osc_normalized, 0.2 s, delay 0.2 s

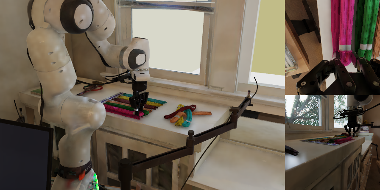R 370 -142 28, -2 1 -100, 95 -31 -3, 30. Camera -790 -459 513, 92 24 -32, 25 -97 1

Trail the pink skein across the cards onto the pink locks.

[-0.001, 0.002, 0.002, 0.003, -0.002, -0.005, 0.06]
